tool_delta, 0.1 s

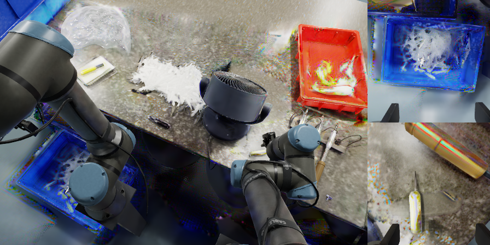R 305 956 356, -3 99 17, 14 17 -97, 88. L -639 1008 493, 0 100 0, 93 0 -37, 88. Camera 1022, 0 88 47, 100 0 0

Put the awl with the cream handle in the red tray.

R499497504500500500460 L500500500500500500499
